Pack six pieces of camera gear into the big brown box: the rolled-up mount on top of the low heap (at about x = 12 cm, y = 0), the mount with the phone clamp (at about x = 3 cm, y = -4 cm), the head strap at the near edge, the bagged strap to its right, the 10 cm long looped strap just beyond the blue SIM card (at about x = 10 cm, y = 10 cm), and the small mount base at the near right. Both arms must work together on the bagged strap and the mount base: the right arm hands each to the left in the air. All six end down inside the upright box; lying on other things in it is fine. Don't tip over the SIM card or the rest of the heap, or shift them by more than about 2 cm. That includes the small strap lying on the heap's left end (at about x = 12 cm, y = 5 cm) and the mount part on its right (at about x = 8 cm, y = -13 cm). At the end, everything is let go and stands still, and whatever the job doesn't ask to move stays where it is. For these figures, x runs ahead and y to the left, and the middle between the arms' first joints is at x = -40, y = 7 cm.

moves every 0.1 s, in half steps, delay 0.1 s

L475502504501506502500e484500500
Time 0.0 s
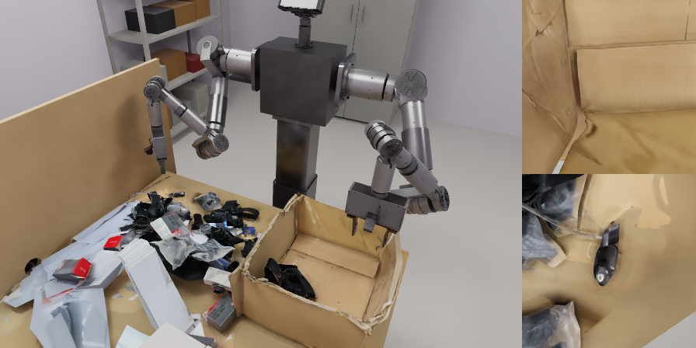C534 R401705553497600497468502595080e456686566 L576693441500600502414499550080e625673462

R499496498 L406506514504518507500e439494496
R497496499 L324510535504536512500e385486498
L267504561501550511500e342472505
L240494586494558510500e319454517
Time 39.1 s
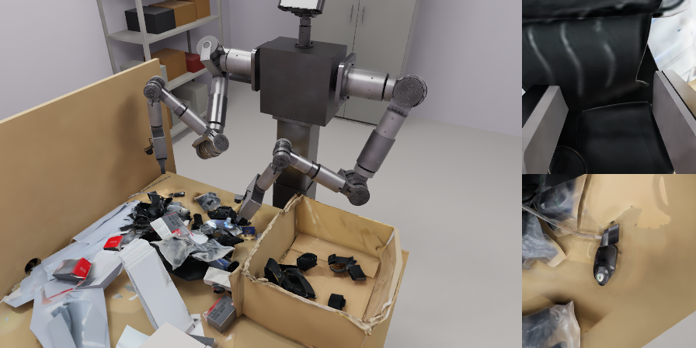C534 R401705553497600497468502595080e456686566 L477728506451587510516498599031e583701507

L507472501502500499490e497486472
L505472502e496484468
L504480495502500499490
L501492497
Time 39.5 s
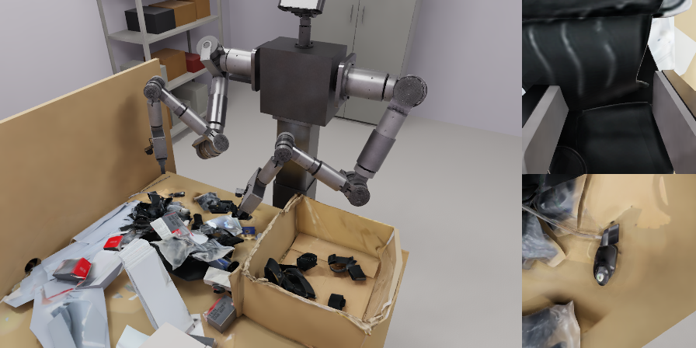C534 R401705553497600497468502595080e456686566 L478722507451586511516496599031e582699504

hold
hold
hold
L503476480500498500490e492488486
L507410437505494502490e475458452
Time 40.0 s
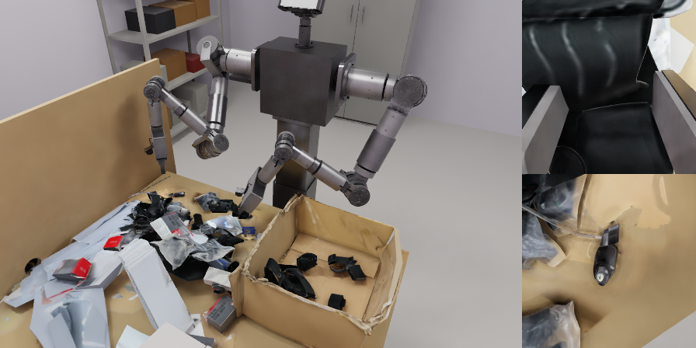C534 R401705553497600497468502595080e456686566 L478721507452587512516496599031e581697501

L515334404509494504490e457420419
L523286402509496509490e448394407
L527288422504500512490e455394420
L521352455498502510490e471422450
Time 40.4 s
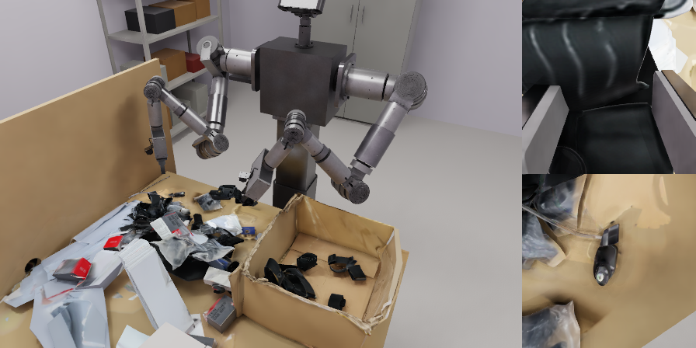C534 R401705553497600497468502595080e456686566 L484688490450585517514489598031e575684488

L506434481498502505490e487466480
L500484496
hold
hold
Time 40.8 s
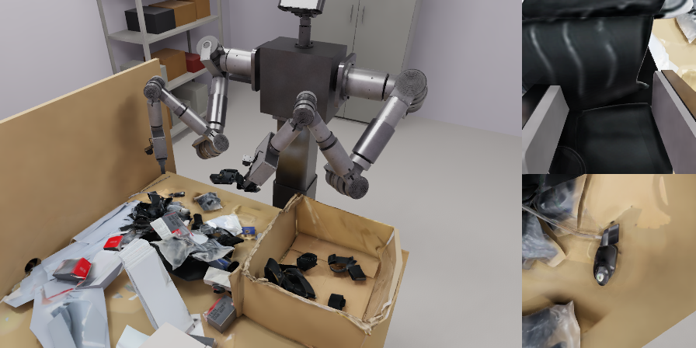C534 R401705553497600497468502595080e456686566 L485675485447583517515490598030e572675483

hold
L506504494e507502496
L524514478497506499490e527506483
L551528455495512498490e555508464
L578538434491516496490e584508449
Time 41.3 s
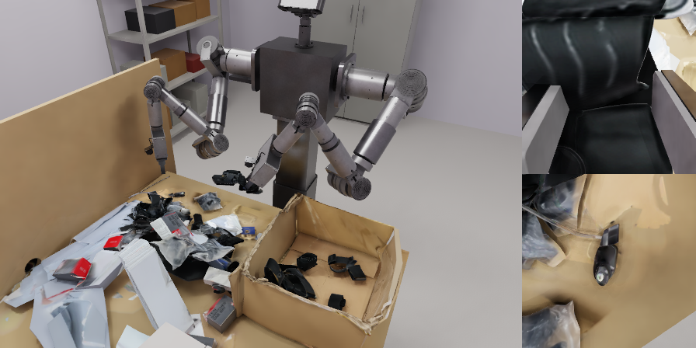C534 R401705553497600497468502595080e456686566 L489676483448583518519491598030e576676480

L602542419488520495490e607504441
L621536413487522498490e628500439
L638528411487522498490e643490442
L648520412485524497490e653478446
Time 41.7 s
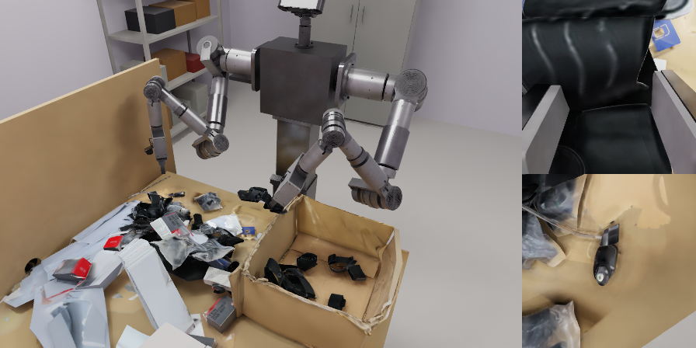C534 R401705553497600497468502595080e456686566 L510683468452585521537498593030e598676469

L654508418483524498490e657468455
L647496431484522500490e650460468
L637486443487520500490e641454479
L624482457487518500490e625452488
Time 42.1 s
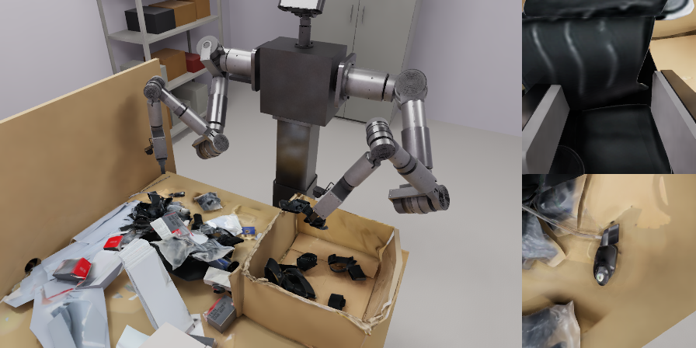C534 R401705553497600497468502595080e456686566 L540684455456587521555508583030e628670461

L605480467488514499490e605454496
L576482480490510498490e575462501
L545488487495504498490e544476502
L520496494e519492501
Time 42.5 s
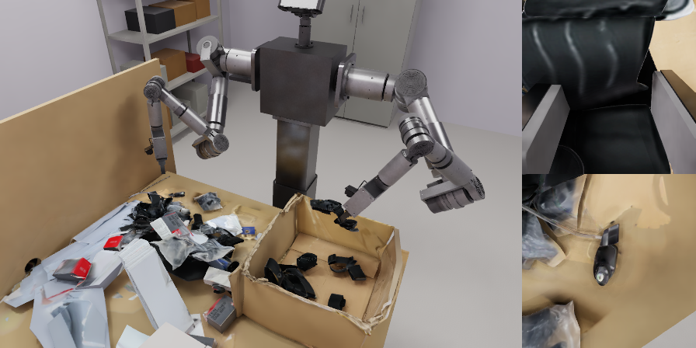C534 R401705553497600497468502595080e456686566 L558680450457588520564514576030e647662459

L505500497
hold
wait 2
L493522488502496499490e502506504
L482584462509484495490e501522511
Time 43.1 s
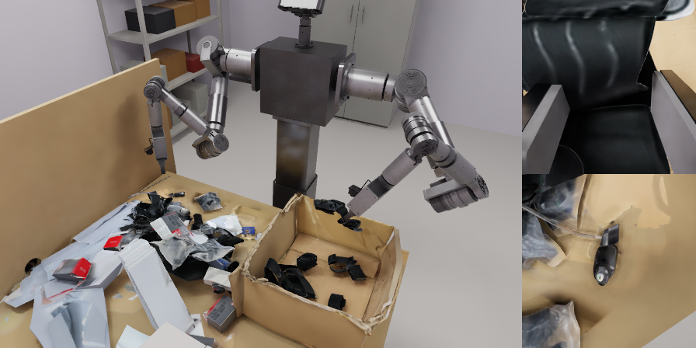C534 R401705553497600497468502595080e456686566 L559680448457588519564514576030e649662460

L482660441513472486490e504540520
L502712440513468477490e504548525
L526712455510474476490e507544526
L527648479505486484490e506530520
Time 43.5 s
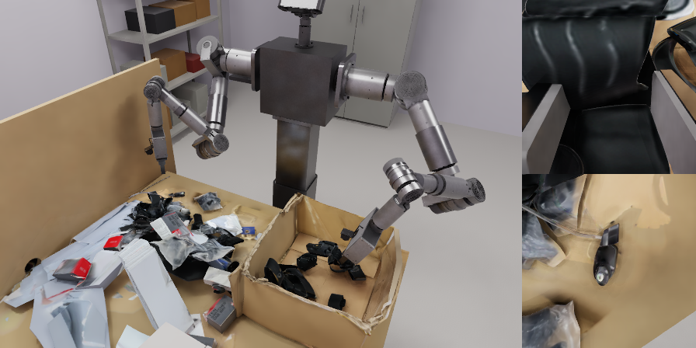C534 R401705553497600497468502595080e456686566 L558713435463591517548504588030e650668463

L517564498502494492490e503514510
L504514503
hold
hold
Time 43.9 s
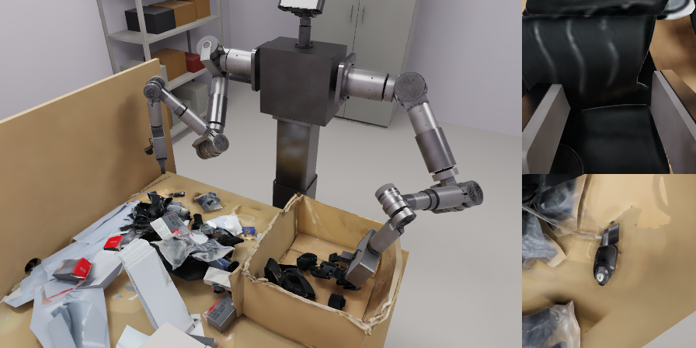C534 R401705553497600497468502595080e456686566 L561727434467593517544499590030e651671465

hold
R500500500500500500462 L500500500500500500520
R500500500500500500462 L500500500500500500520
R500500500500500500481 L500500500500500500512
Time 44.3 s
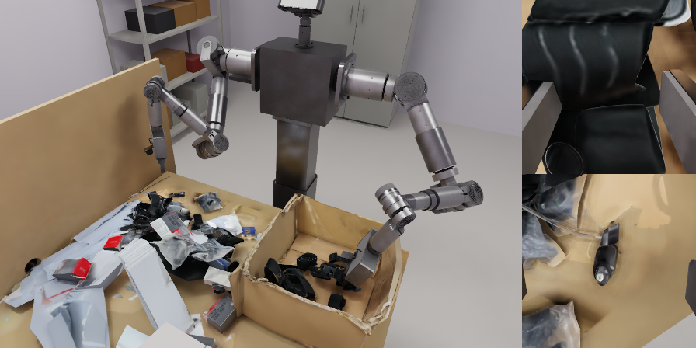C534 R401705553497600497468502595053e456686566 L561727434467593517544499590043e651671465

hold
hold
hold
hold
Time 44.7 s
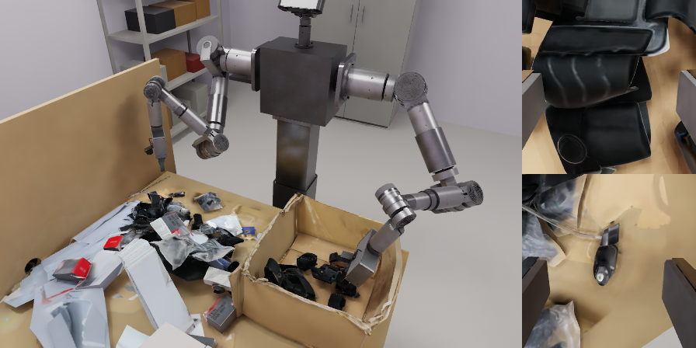C534 R401705553497600497468502595042e456686566 L561727434467593517544499590049e650671465

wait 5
L493482504502496495500e485494492
L485446510506486486500e461484478
L482436509507486487500e456480476
L485464501503494496500e476490488
L492488498
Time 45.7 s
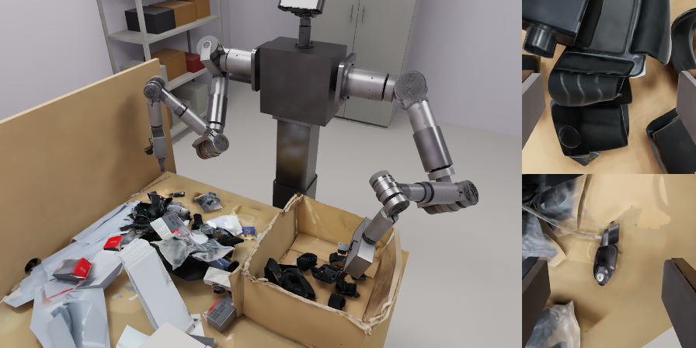C534 R401705553497600497468502595042e456686566 L559718435473595518536493593049e645669462

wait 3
L498500501e497500499
L488496502502494499500e490502498
L472492503504488500500e478504496
L457486505508484502500e466504496
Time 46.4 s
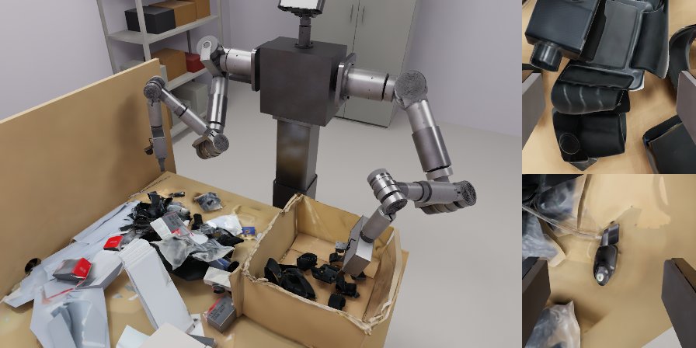C534 R401705553497600497468502595042e456686566 L557717436473594518533491594049e642669461

L446482509513480502500e454504495
L434476512514476501500e444502493
L423468516516472500500e435500494
L416464520518472500500e426498494
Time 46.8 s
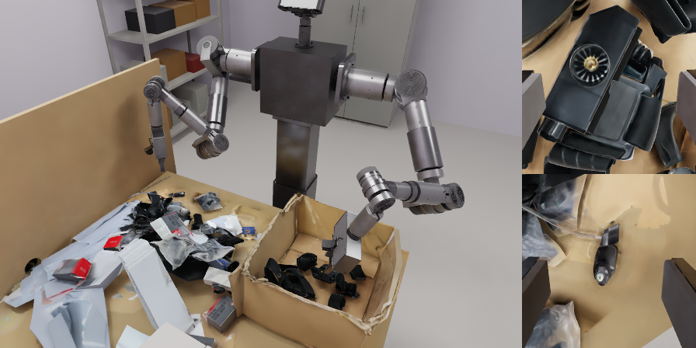C534 R401705553497600497468502595042e456686566 L545714438469593522515482597049e633669460

L407458525518470500500e420496495
L403452531520468499500e415492498
L400448537523470497500e411486500
L398446543525470496500e408482501
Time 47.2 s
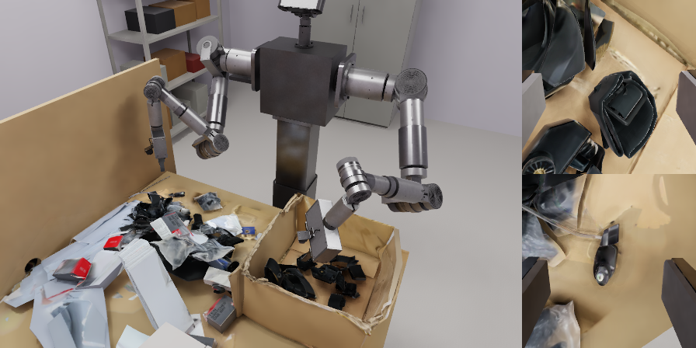C534 R401705553497600497468502595042e456686566 L527705443465590528490467594049e616668459

L401442548524470494500e408478506
L402438554523472492500e408476510
L407436559523472492500e410470514
L411436563522474490500e414468517
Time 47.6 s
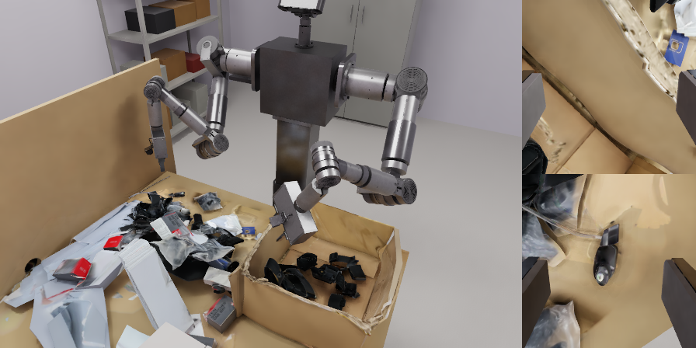C534 R401705553497600497468502595042e456686566 L507694453463586535465452580049e597664461

L419438566521476489500e417464519
L427440566520478487500e421464522
L435444564518482488500e428464522
L442448561517484489500e437466522
